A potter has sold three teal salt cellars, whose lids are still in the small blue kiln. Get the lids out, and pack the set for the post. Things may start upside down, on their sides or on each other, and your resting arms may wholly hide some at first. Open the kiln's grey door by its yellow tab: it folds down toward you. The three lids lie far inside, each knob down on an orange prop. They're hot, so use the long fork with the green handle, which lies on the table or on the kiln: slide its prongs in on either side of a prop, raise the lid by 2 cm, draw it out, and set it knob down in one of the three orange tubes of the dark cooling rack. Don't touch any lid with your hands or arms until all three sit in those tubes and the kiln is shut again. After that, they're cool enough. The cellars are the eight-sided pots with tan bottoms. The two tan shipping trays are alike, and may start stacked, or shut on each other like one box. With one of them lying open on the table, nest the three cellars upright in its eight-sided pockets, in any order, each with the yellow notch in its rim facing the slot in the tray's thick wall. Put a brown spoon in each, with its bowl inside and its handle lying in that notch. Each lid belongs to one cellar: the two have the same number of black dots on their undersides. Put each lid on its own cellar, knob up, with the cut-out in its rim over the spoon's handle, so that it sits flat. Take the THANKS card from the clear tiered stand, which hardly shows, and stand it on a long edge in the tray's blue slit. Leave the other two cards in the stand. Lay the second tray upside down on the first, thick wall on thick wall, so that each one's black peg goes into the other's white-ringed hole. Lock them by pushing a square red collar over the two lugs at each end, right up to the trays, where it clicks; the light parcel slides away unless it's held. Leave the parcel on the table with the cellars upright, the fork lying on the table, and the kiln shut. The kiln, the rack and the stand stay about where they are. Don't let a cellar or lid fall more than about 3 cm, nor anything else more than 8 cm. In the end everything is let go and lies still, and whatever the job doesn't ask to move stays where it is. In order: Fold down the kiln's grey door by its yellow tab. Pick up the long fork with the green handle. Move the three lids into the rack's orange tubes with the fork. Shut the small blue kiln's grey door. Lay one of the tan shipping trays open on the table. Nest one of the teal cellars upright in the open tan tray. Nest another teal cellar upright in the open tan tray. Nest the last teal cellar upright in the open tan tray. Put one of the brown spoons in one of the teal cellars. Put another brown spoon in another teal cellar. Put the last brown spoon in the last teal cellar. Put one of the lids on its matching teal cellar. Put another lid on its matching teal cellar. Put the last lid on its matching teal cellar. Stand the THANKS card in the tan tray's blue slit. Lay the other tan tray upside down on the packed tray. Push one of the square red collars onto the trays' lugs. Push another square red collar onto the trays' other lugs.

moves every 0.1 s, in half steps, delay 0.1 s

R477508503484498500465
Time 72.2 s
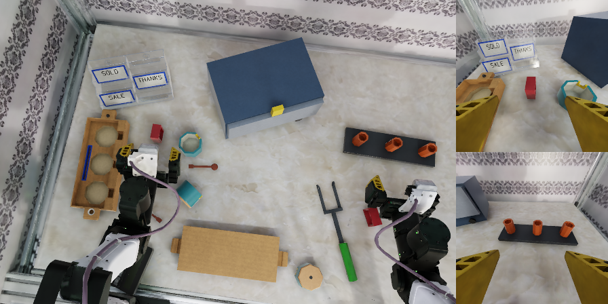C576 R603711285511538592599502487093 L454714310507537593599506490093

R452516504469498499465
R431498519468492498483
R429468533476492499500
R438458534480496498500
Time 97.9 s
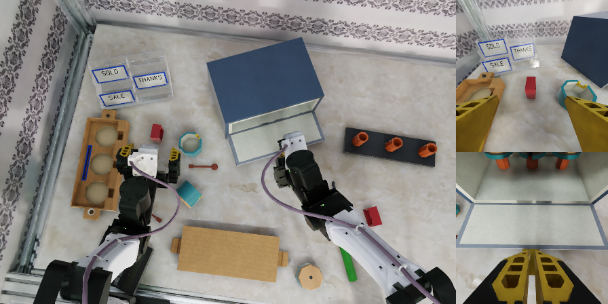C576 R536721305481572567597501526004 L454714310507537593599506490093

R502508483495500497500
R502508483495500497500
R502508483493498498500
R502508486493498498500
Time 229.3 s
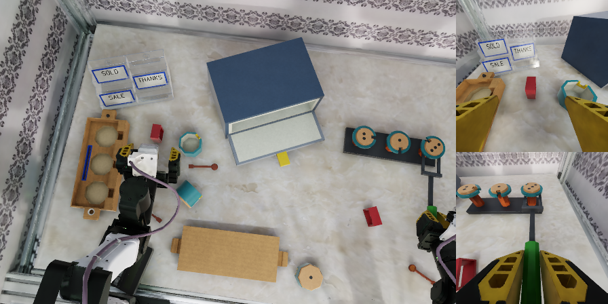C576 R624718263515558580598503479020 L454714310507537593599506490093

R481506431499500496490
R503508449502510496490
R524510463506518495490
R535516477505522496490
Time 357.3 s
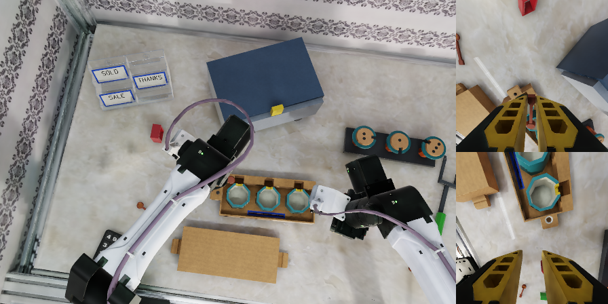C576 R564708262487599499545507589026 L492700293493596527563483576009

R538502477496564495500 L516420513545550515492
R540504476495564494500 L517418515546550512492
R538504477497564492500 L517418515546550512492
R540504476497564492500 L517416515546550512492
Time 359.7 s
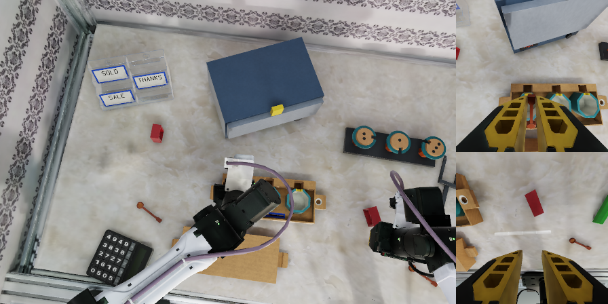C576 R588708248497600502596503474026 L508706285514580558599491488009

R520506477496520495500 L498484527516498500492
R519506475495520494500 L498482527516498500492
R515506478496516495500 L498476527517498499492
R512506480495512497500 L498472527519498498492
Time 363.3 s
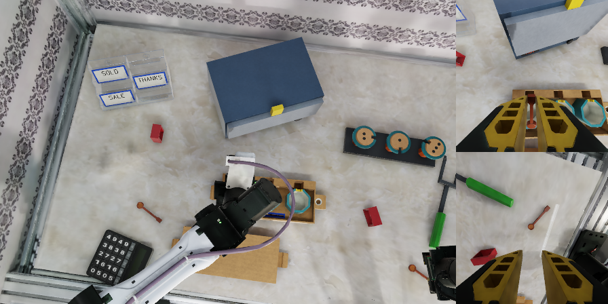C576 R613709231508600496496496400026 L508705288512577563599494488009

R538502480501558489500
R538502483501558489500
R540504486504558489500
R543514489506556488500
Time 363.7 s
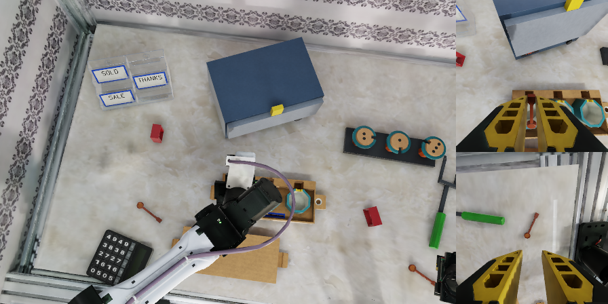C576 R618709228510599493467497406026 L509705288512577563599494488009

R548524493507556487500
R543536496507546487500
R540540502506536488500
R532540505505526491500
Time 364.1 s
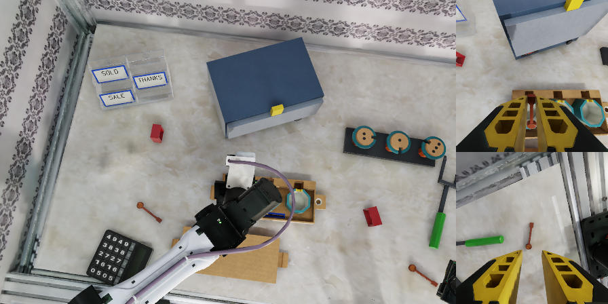C576 R623713224512599492445500417026 L509705288512577563599494488009

R530534509504518492500
R523530507502512493500
R519526505501506494500
R514524502499504498500
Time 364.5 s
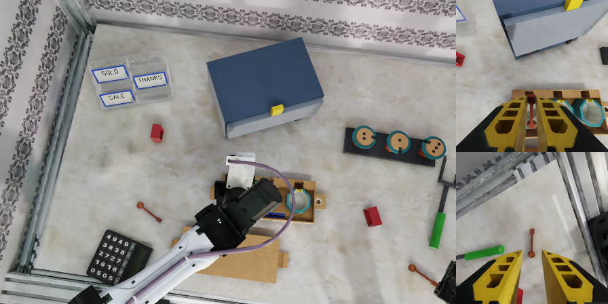C576 R624717224513599492439502421026 L509705288513577563599494488009

R513524500
R510524500497500500500
R509524498
R510518503
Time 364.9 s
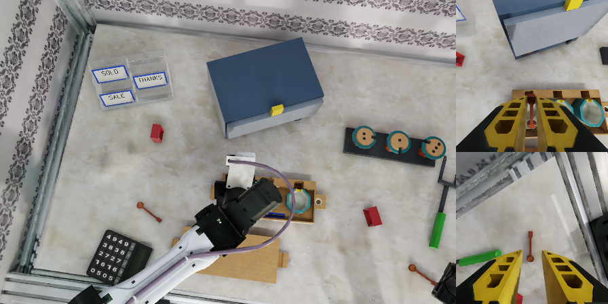C576 R624720223513599491438501422026 L509705288513577563599494488009

R511514504
R512510506
R511510504
R511510504
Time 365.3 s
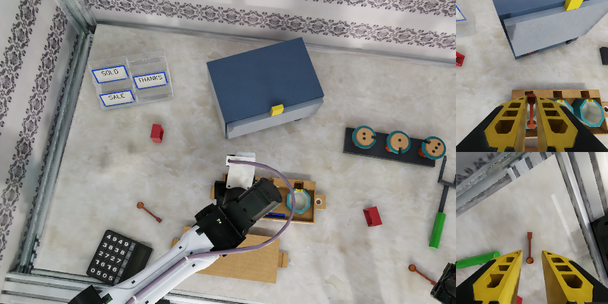C576 R624721223513599491438501422026 L509705288513577563599494488009

R509508505
R508508504
R507504502
R504500502
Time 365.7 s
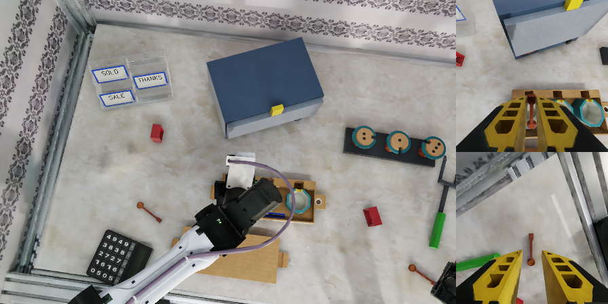C576 R625722223513599491438501422026 L509705288513577563599494488009

hold
hold
hold
L498508501
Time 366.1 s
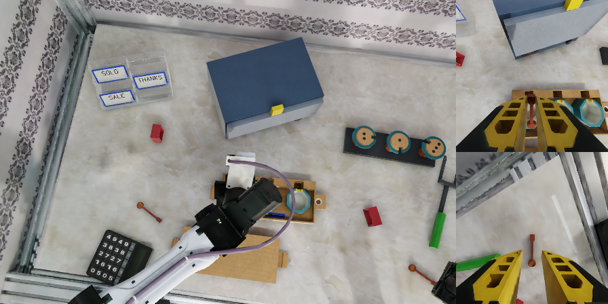C576 R626722223514599491438501421026 L509705288513577563599494488009

L497518502498500504492
L497524502
L497532502495500507492
L498534504495500507492
L498534504495500507492
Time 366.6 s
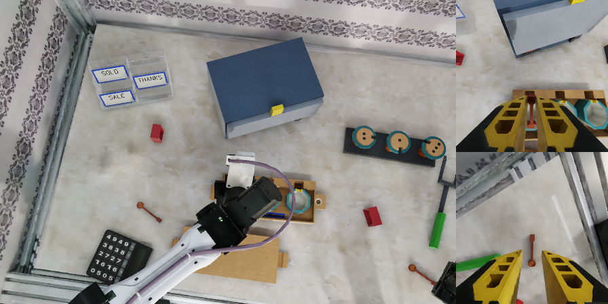C576 R626722223514599491438501421026 L508708289510578561599496489009

L500530503497500505492
L502528503497500505492
L504528502497500505492
L504528502497500505492
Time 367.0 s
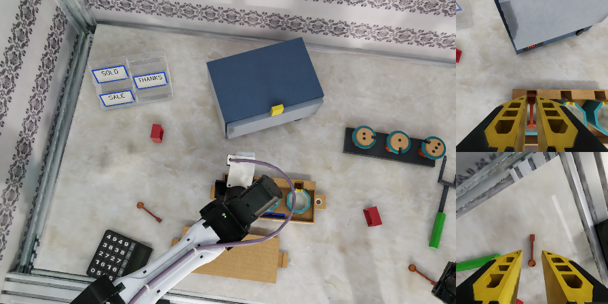C576 R626722223514599491438501421026 L508712289507580559599499489009

L504526502497500505492
L504522502
L504516502
L501516502500500503492
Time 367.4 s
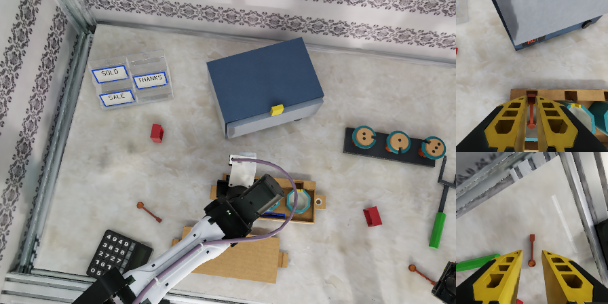C576 R626722223514599491438501421026 L508715289505581558599501489009

L502518503500500503492
L504522502498500504492
L504522502
L505514503
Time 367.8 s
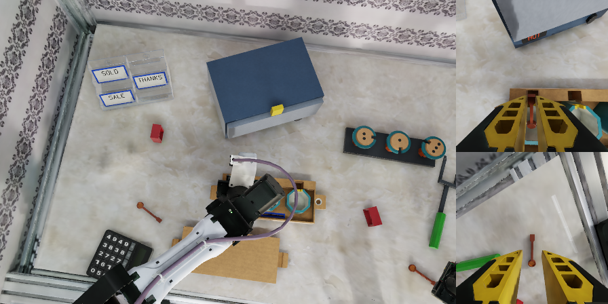C576 R626722223514599491438501421026 L508718289504582557599503489009

L504508502
L504506502
L504506502
L504506502
L504506502
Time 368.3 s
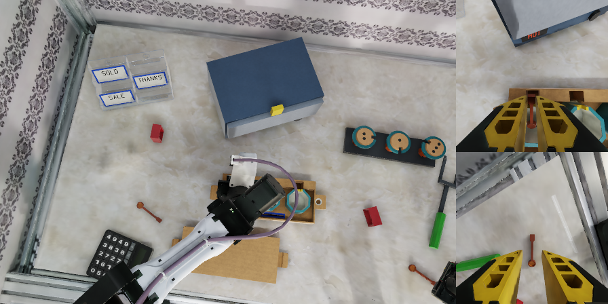C576 R626722223514599491438501421026 L508718289504582557599503489009

L502506503
L501506502
hold
hold
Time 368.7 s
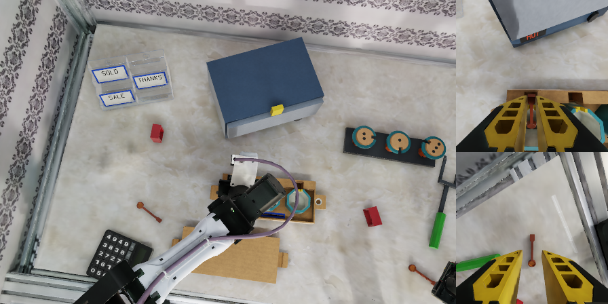C576 R626722223514599491438501421026 L508719289504582557599502489009

L497502500
L496502498
L496502498
L496502498
L496502498
L496502498
L495502494501502502492
L494502487503504500492
L493502485504504499492
L496496488504504499492
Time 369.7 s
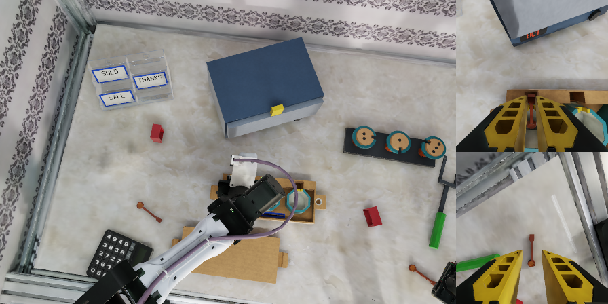C576 R625722223513599490438501421026 L508720289504582557599502489009

L499490493504504499492
L499490493
L499490493
L499490493
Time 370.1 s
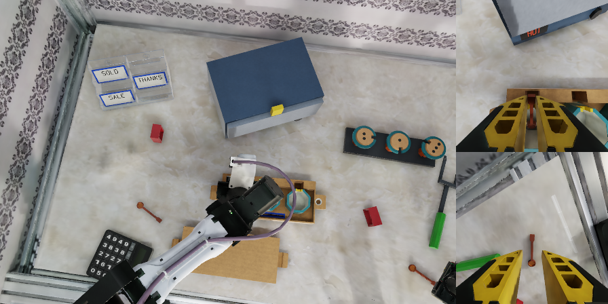C576 R626722223513599490438501421026 L508720289505582557599502489009

L499490493
L499490496
L500490497
L500490500
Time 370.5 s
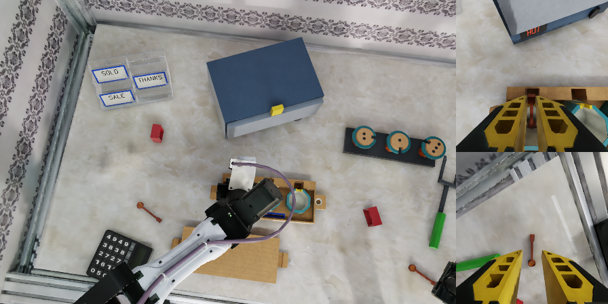C576 R626722223513599490438501421026 L508720288505581558599502488009

L500490500
L498492501
L498496501
hold
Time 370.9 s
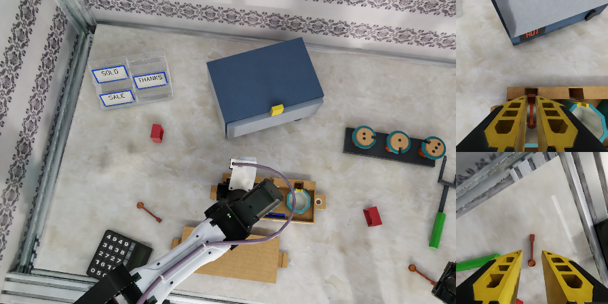C576 R626722223513599490438501421026 L508719288506581558599502488009

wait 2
L497494500500500497492
L496486501502500496492
L498478501503500495492
L498478501503498495492
L498480504503498495492
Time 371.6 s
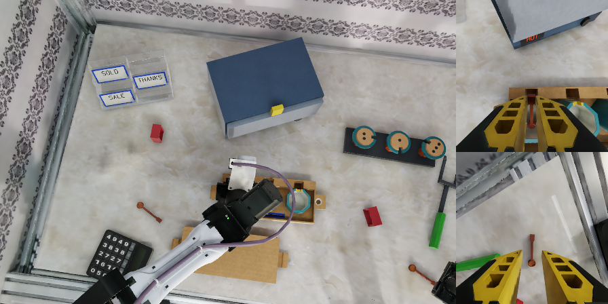C576 R626722223513599490438501421026 L508716288508579560599500487009

L499480506502498493492
L501484504502498493492
L498490504
L498498504
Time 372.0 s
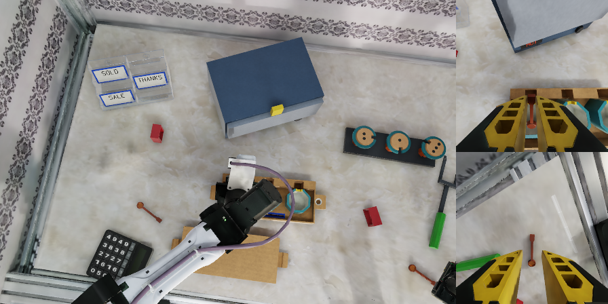C576 R626722223513599490438501421026 L508713288510578561599498487009

L498500504
L498502504
L498502504
L498502504
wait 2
L498508501497500500492
L497512502498498501492
L498518504497498502492
L497522502
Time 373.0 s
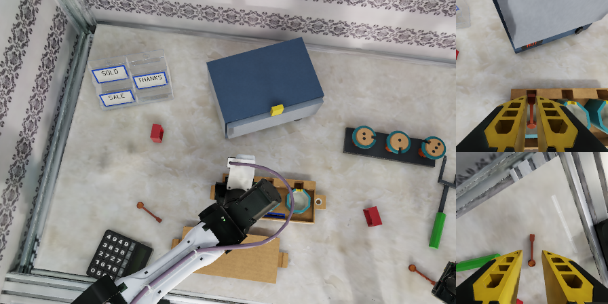C576 R626722223513599490438501421026 L508713288509578561599498488009

L498526504495498504492
L500532503494498505492
L501534504494498505492
L502538503493500508492
L502540503493500508492
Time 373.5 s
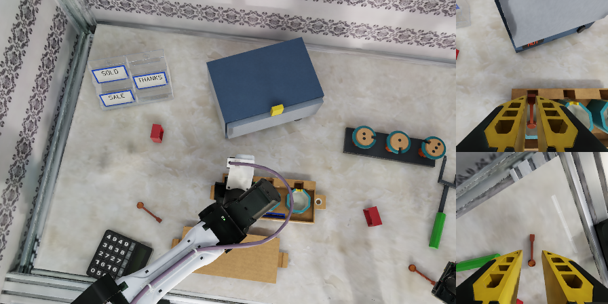C576 R626722223513599490438501421026 L507715288508579561599499488009

L502540503493500508492
L504534505494500505492
L504528505495500504492
L504524505
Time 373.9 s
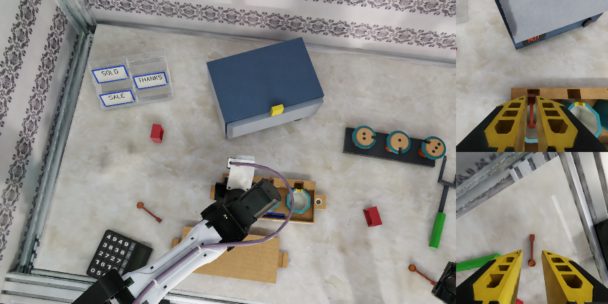C576 R626722223513599490438501421026 L507717288507580560599501488009

L505524503
L505524503
L505524503
L505518503
L505508503
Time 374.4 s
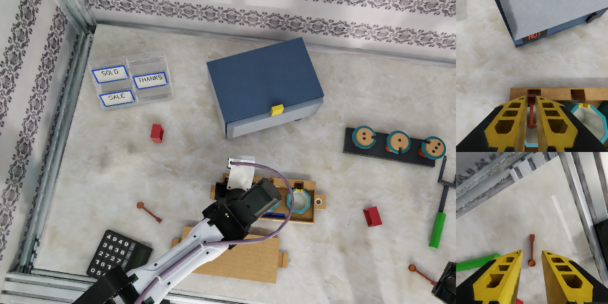C576 R626722223513599490438501421026 L507719288506581559599502488009

L505504503
L506504501
L506504501
L503504500
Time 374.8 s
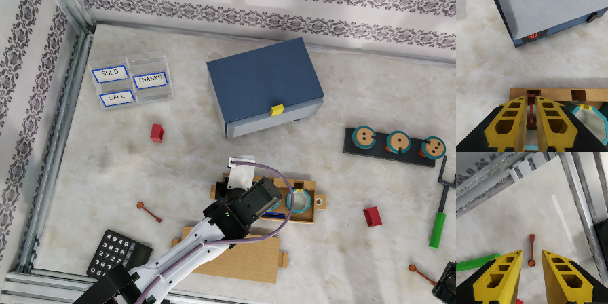C576 R626722223513599490438501421026 L507719289506580559599502488009

L503504500
L502504499
L502504499
L502504499
L502504499
L500504497
L500504497
L500504497
L502496496
L500488497500500497492
L502482496501502494492
L503474495499502493492
L504466499501502489492
L504456502502502486492
L504456502503502488492
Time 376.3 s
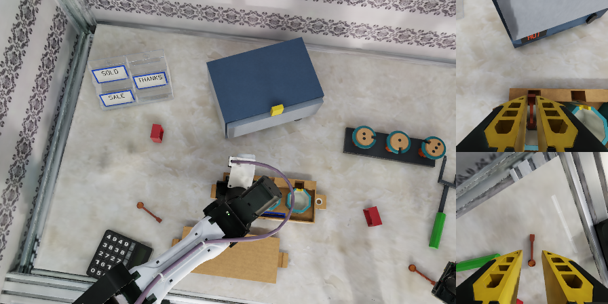C576 R626722223513599490438501421026 L507719289507581558599500488009

L506458501504502489492
L504458499507502492492
L504458499507502492492
L501456502508500494492
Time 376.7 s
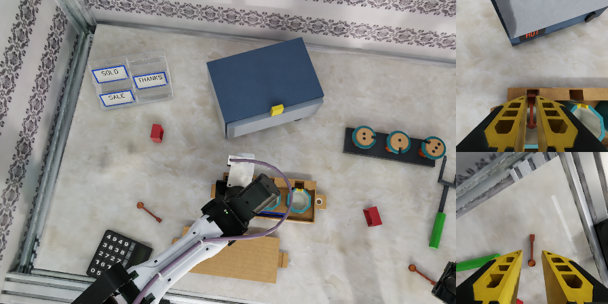C576 R626722223513599490438501421026 L508719289509582556599497488009

L500456503508500494492
L500458503509500495492
L500466503508500497492
L498484501
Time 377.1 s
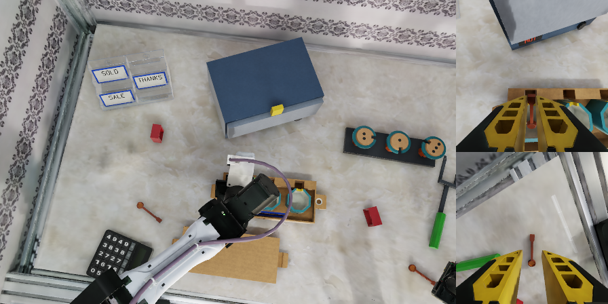C576 R626722223513599490438501421026 L509714289513580559599494487009

L496496501
L496500501
L494500502
L495500504
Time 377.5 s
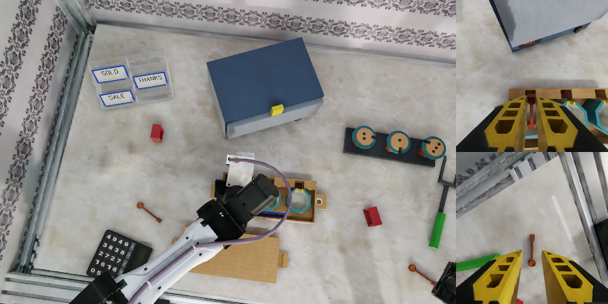C576 R626722223513599490438501421026 L508714289512580558599494487009

L495498504
hold
hold
hold
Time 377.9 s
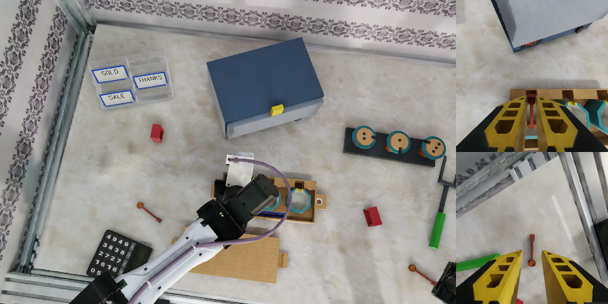C576 R626722223513599490438501421026 L508714289511580559599495487009

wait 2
L503504498498502501492
L506508495
L506514495497502502492
L505518496
L505522496495502504492
L505528496495502507492
L505532496495502507492
L505538496493502508492
L503542495492502509492
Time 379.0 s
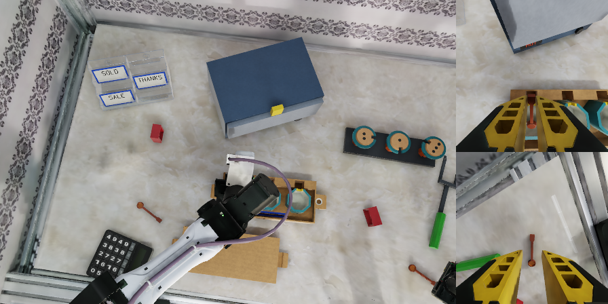C576 R626722223513599490438501421026 L508714290511580559599496487009

L503544495492502509492
L503538495493502508492
L503532495495502507492
L503528495494500505492
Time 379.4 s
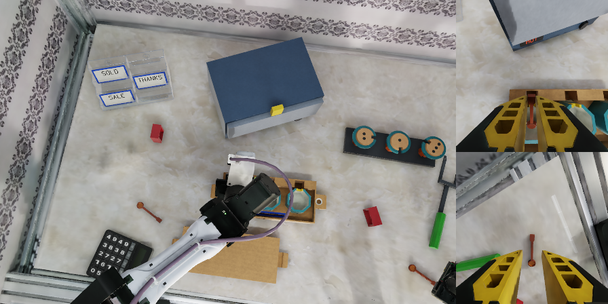C576 R626722223513599490438501421026 L508716290510581558599497487009

L503528495494500505492
L503528495494500505492
L502530493494500505492
L501526492495500504492
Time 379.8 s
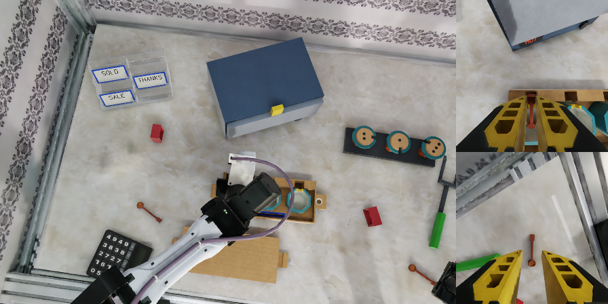C576 R626722223513599490438501421026 L508718290509582557599499487009

L502514493
L503506495
L502506496
L500506497
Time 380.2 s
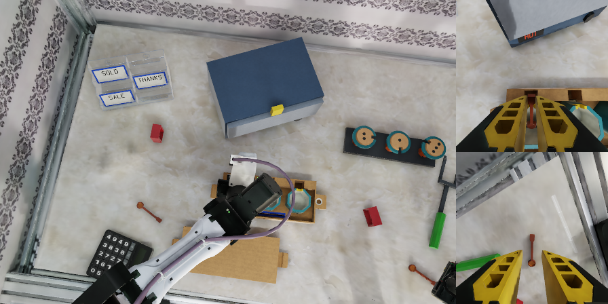C576 R626722223513599490438501421026 L508719289508582557599499487009

L499504498
L499504498
L499504498
hold
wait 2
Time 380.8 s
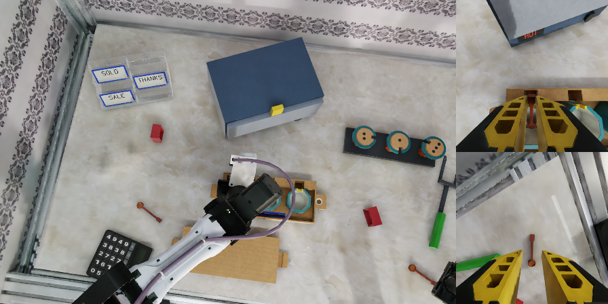C576 R626722223513599490438501421026 L508719289508582556599499487009

hold
hold
hold
hold
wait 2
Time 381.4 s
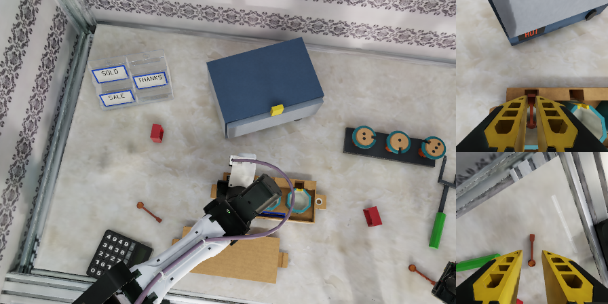C576 R626722223513599490438501421026 L508720289508582556599499487009

hold
hold
L500500500500502500514
L500500500498502501513
L500500500498502501511
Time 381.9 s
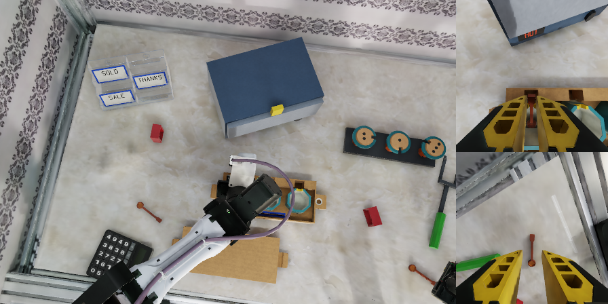C576 R626722223513599490438501421026 L508720289508582557599499487021

hold
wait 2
R508514504502500499500 L500488500502500499500
R515530509505498496500 L500478500502500496500
R515542506 L502464499505500493500
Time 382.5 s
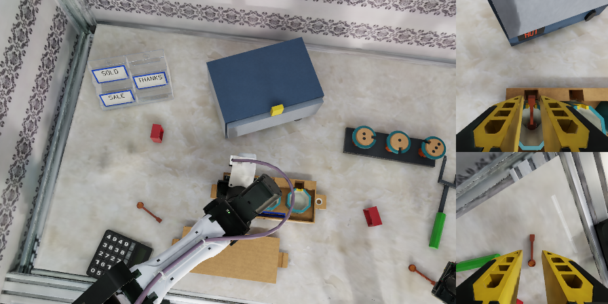C576 R626722224514599491438501421026 L508720289508582557599499487021

R512546499 L502452499507500489500
R506542495502498499500 L502444499509500488500
R506534498 L500440500510500487500
R506530498 L500446500509500488500
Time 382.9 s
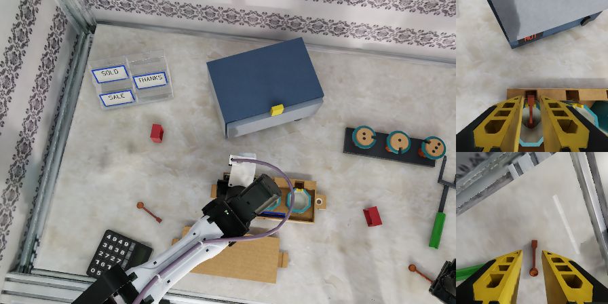C576 R627727224514599491438502421026 L509716289510581558599496487021

R503528495500498500500 L499454498507500489500
R502526493 L498458497507500492500
R498526491498498501500 L498464497505500493500
R496526488497498502500 L498468497505500493500
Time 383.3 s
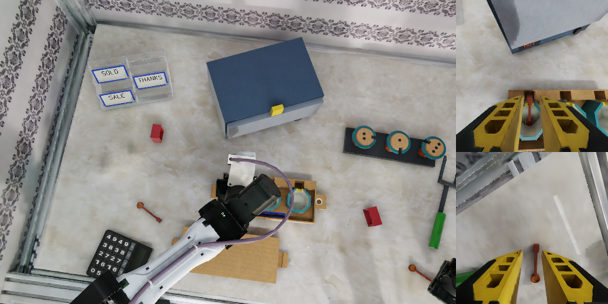C576 R628730224514599491438502421026 L509713290512579560599494487021

R494526487 L498472497503500495500
R497522490 L498472497503500495500
R498516491 L498472497503500495500
R499514493 L498472497503500495500
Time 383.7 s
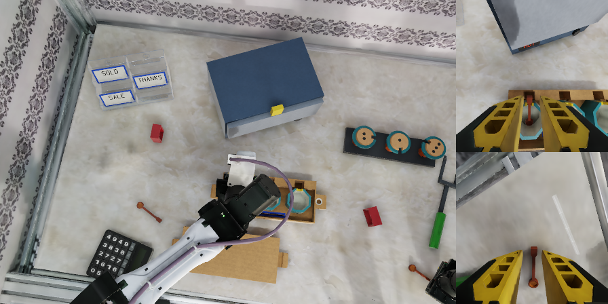C576 R627731223514599490438501421026 L509713290513579560599494487021

R498514491 L496476495
R498514491 L496488495
R498510494 L496500495
R499506498 L498508497
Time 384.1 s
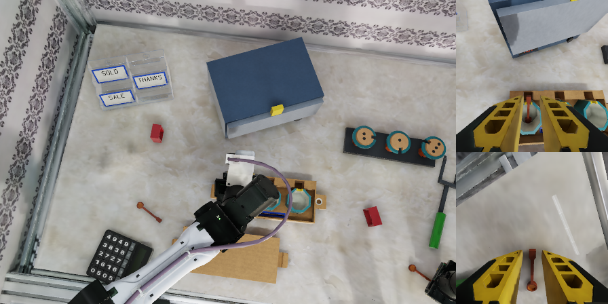C576 R627733222513599490438500421026 L509709289515577562599492487021

L498506497
L499506498
L500504500
hold
